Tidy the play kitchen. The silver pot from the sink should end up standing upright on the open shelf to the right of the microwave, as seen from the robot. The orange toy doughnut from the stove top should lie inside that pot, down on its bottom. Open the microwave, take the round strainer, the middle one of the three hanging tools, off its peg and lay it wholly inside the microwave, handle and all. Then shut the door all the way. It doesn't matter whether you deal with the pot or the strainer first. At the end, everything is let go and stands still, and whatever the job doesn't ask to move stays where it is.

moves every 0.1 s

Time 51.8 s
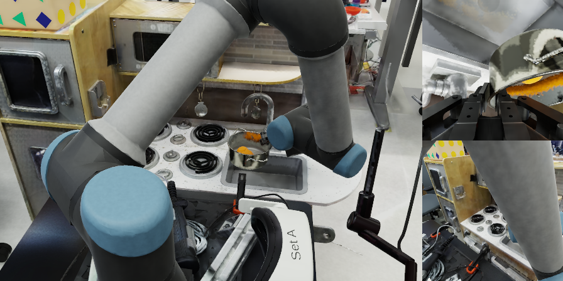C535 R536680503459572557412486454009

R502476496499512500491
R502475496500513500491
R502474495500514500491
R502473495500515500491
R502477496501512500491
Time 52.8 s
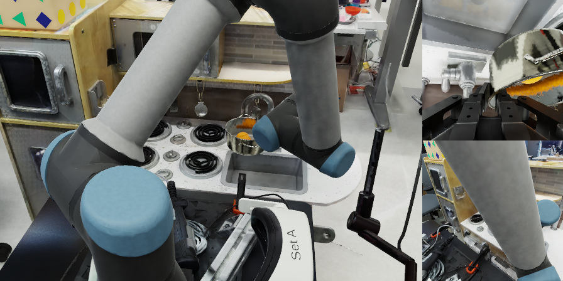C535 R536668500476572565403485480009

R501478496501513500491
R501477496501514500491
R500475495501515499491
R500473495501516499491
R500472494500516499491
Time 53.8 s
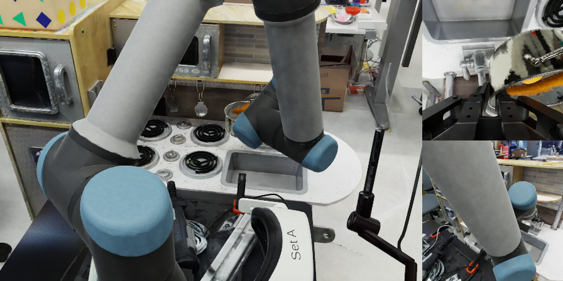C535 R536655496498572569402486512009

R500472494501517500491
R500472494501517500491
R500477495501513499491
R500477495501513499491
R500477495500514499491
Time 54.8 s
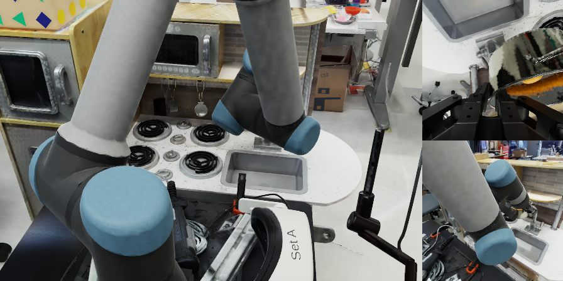C535 R536642492520573566411485543009

R500472493501517499491
R499472493501517499491
R499472493501517499491
R499472493501517499491
R499472493501517500491
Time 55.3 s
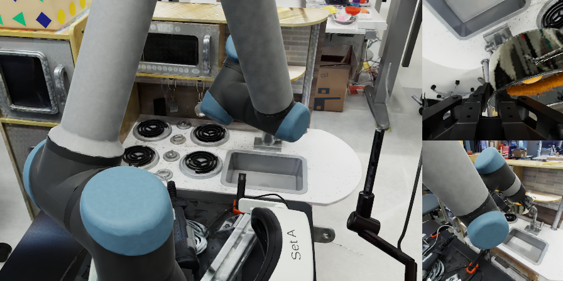C535 R536635490532572561420486558009

R499471494500518500491
R499471495500518500491
R500471496500518500491
R500475498501515499491
R501478501501512499491
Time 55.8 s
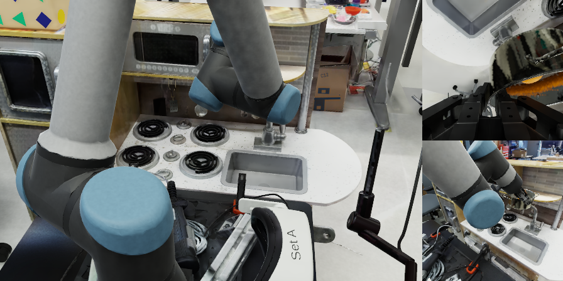C535 R535629489542573554432486572009

R501481504501510499491
R501485507501507499491
R501488509501504499491
R502491509
R502493509
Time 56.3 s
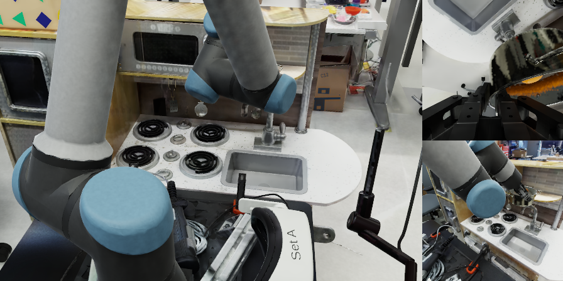C535 R536625490546572552436486576009

R502494508
R501496508
R501496507
R501497507
R501497506
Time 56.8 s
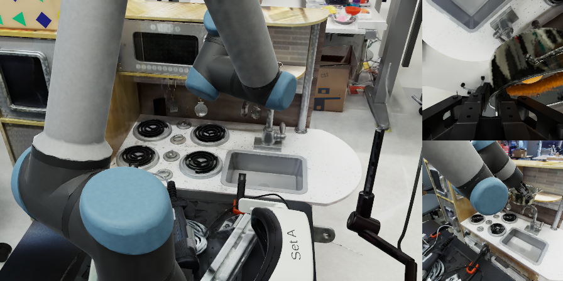C535 R536625492546572552436486576009

R501498506
R501498505
R501498505
R501498505500501500491
R501498505
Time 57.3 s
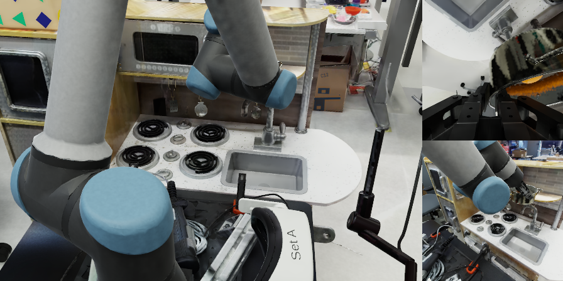C535 R536625493546572552437486576009

R501497506
R501497506
R501497506
R501498505
R501498504
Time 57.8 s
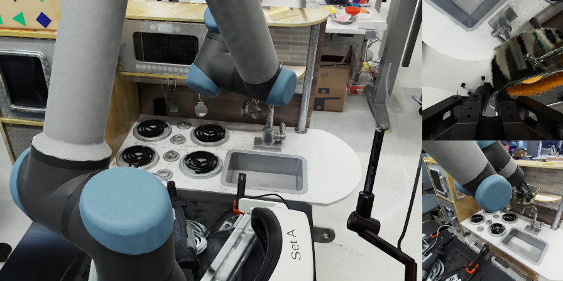C535 R536625495546572551437486576009

R501498503
R501498502
R501498501
R501498501
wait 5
R500500506
R501500512
R502501517
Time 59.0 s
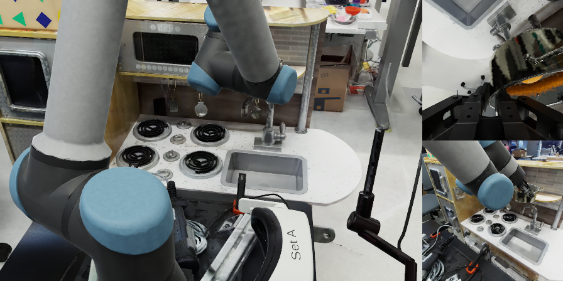C535 R536624496547572551437486577009

R502501521
R503502523
R503502524
R502502522
R502502522
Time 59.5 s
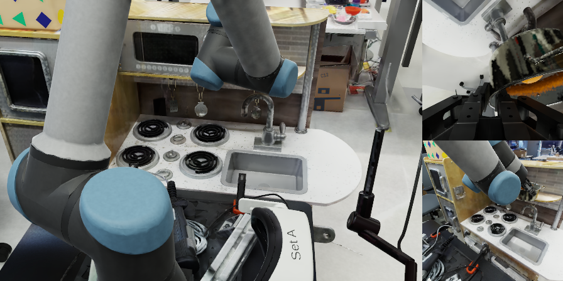C535 R537624503547572551437486577009

R502502522
R503502523
R503503524
R503503524
R503503524
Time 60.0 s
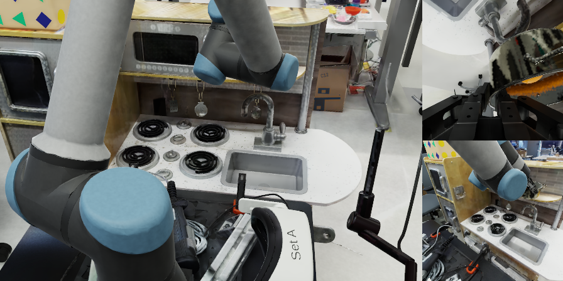C535 R538624510547572551437486577009

R502503522
R502503521
R502503519
R502504518
R503504517
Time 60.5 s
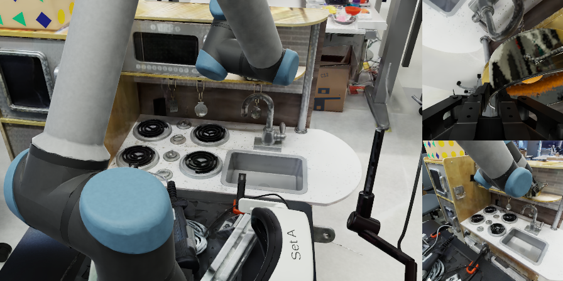C535 R539625516547572551437486577009

R502504516
R502504515
R502504513
R502504512
R502503511
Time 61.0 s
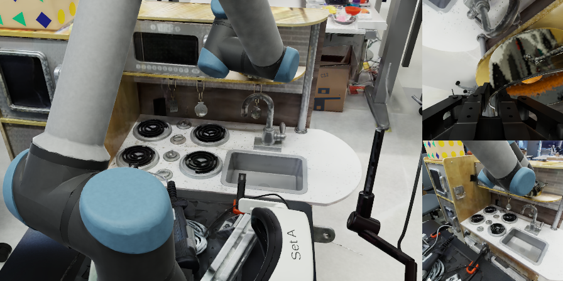C535 R540625521547572551437486577009

R501503510
R501503509
R501503508
R501503507
R500503505
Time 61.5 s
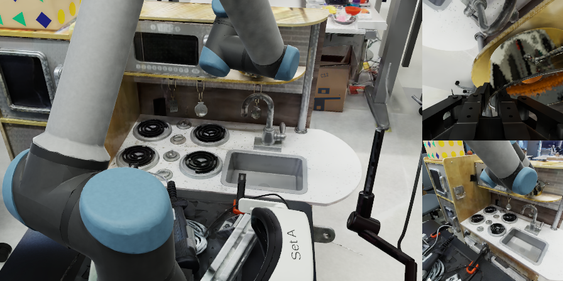C535 R540626523547572551437486577009

R500503505
R500503504
R500504504
R500504504
R500504504
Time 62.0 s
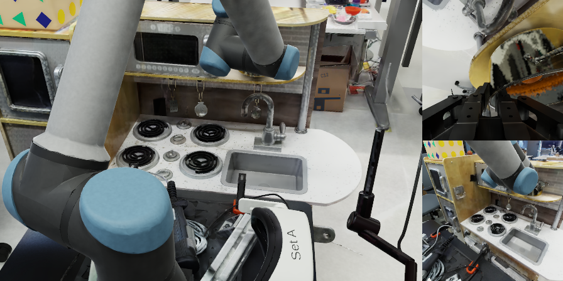C535 R540626524547572551437486577009

R500504503
R500504503
R500504502
R500505502
R500505502
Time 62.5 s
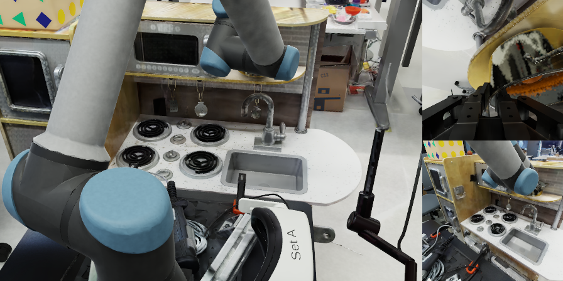C535 R540627525547572551437486577009

R500506502
R500505502
R500504501
R500503501
R500503501
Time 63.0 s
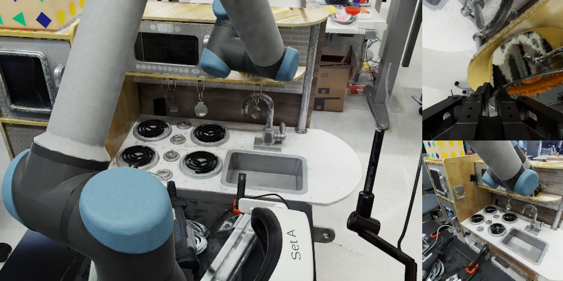C535 R540628526547572551437486577009

R500502501
R500502501501500500521
R500502501501500500521
R500501500501500500521
R500501500500500500521
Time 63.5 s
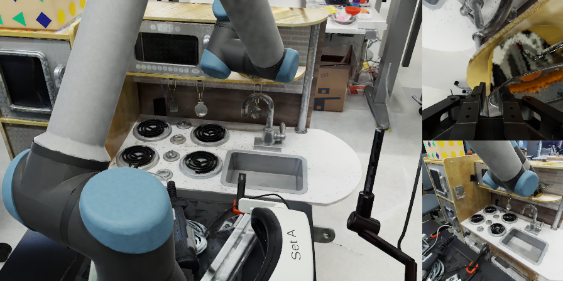C535 R541628526547572552437486576023

R499501499500500500514
hold
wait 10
R497495498499499498500
R494491495498499496500
R490487492497498495500
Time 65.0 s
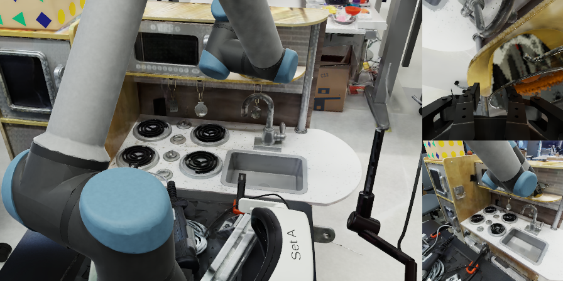C535 R540628525547572551437487576030

R488484490496497494500
R487483489496497493500
R486482489496496492500
R488484490497497493500
R486486491498496494500
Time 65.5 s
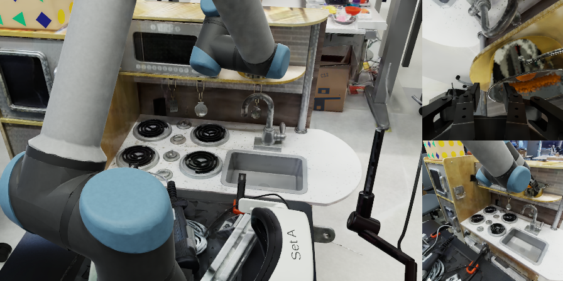C535 R536624522551570550434495575030

R485488491500495494500
R483488490502494494500
R481489490503493494500
R480489490503493494500
R480489490503493494500
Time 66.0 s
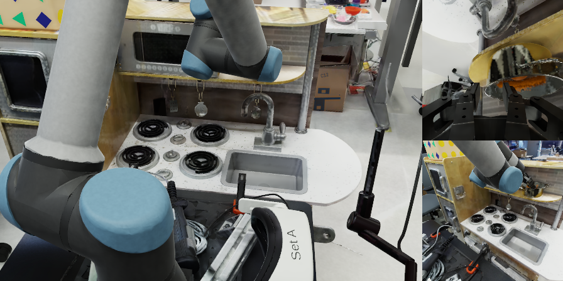C535 R531621519552567554429498571030

R479490490504492494507
R479490490505492494507
R478491490505492495507
R478491490506491495507
R477492490506491495500
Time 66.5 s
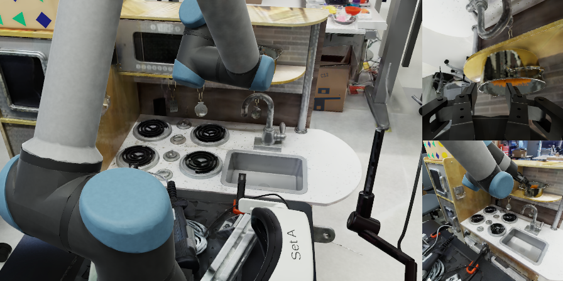C535 R525619516551561561424499565037

R481493492505492496500
R480493492505492496500
R480493493505492496500
R478493493505491496500
R477493493505491496500
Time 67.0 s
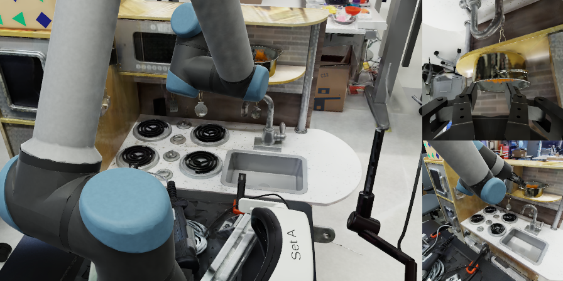C535 R519618513548556568419499558037

R477493493505490496500
R481494494504492497500
R480495495503491497506
R479495497503490498506
R477496497503489498506
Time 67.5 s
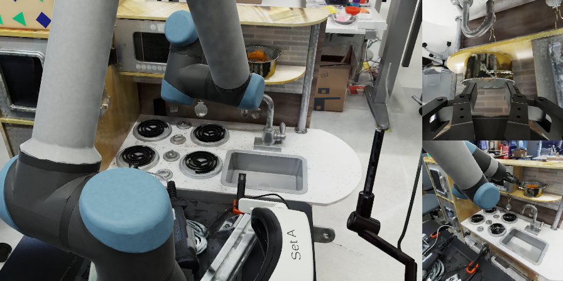C535 R512617511543552574414499550040

R475496498502488498506
R476496498502488498500
R476496499502488499500
R477496500501489499500
R479497500501489499500
